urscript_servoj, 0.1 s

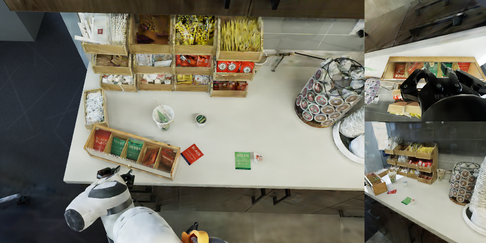R joints 63 6 -12 -136 -69 141 119, 419 367 61, 64 -15 -75, 21 98 -1, 46. Camera 126 120 1112, 45 4 -89, 10 -100 1
servoj([1.0961, 0.0987, -0.2079, -2.3759, -1.2048, 2.4550, 2.0698])
rq_move(121)

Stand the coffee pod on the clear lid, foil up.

servoj([1.0603, -0.1566, -0.2576, -2.4230, -0.7412, 2.4137, 1.5262])
rq_move(68)
